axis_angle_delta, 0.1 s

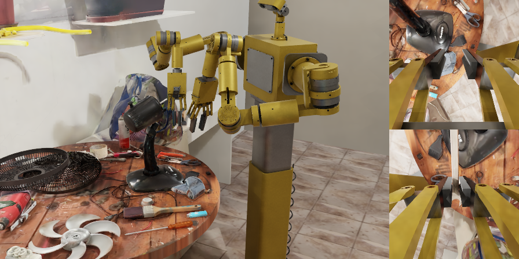R 360 -141 200, 8 19 -98, 91 -41 -1, 11. L 353 98 257, 7 -30 -95, -97 -22 0, 30. Camera 932 1679 863, -32 -88 -34, -94 34 0

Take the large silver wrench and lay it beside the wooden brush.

right position: -3.4 1.9 2.6; rotation: 0.21 -0.13 0.97 7.3; gripper: 0.0
left position: -2.1 -4.8 3.8; rotation: 0.15 0.00 -0.99 13.6; gripper: 3.2
